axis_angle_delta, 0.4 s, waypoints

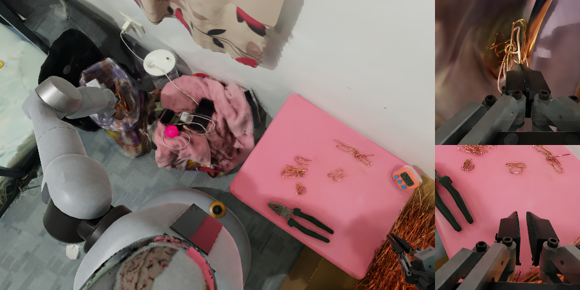R 344 -407 790, 36 61 -71, 86 -51 0, 11. L 239 637 253, 14 29 -95, 91 -41 1, 1. Camera 154 7 1669, 14 10 -98, 58 -81 0

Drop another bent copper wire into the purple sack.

right position: 0.0 0.0 0.0; rotation: -0.23 -0.54 0.81 0.6; gripper: 1.2
left position: 0.1 1.6 -2.9; rotation: 0.96 -0.19 0.20 1.2; gripper: 0.0
